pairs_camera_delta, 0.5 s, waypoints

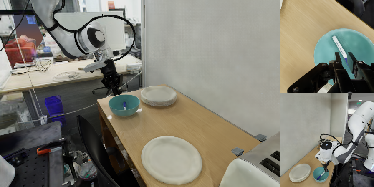R -119 -5 841, 31 92 23, -82 14 55, 20. Camera 514, -1 -89 -46

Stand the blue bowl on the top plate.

position x=-32 y=-15 z=+42 rotation rx=+5.6 ry=-6.8 rz=+4.3 grip=-1
